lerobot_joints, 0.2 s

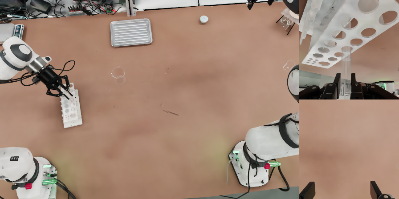R joints -2 1 0 -91 0 90 -11, 549 -545 452, -3 0 -100, 17 -99 -1, 88. L joints 0 12 -6 -133 -37 103 -29, 345 344 147, -55 -58 -61, 73 -69 0, 18. Camera -163 -25 1223, 39 -3 -92, -8 -100 -1
{"right_j1.pos": -2.4, "right_j2.pos": 0.9, "right_j3.pos": 0.5, "right_j4.pos": -90.8, "right_j5.pos": 0.2, "right_j6.pos": 89.6, "right_j7.pos": -11.3, "right_grip.pos": 100, "left_j1.pos": 0.0, "left_j2.pos": 11.8, "left_j3.pos": -5.7, "left_j4.pos": -133.3, "left_j5.pos": -37.1, "left_j6.pos": 102.9, "left_j7.pos": -28.9, "left_grip.pos": 21}

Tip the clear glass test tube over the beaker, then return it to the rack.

{"right_j1.pos": -2.4, "right_j2.pos": 0.9, "right_j3.pos": 0.5, "right_j4.pos": -90.8, "right_j5.pos": 0.2, "right_j6.pos": 89.6, "right_j7.pos": -11.3, "right_grip.pos": 100, "left_j1.pos": -0.1, "left_j2.pos": 12.5, "left_j3.pos": -5.8, "left_j4.pos": -133.3, "left_j5.pos": -37.4, "left_j6.pos": 103.8, "left_j7.pos": -28.6, "left_grip.pos": 0}
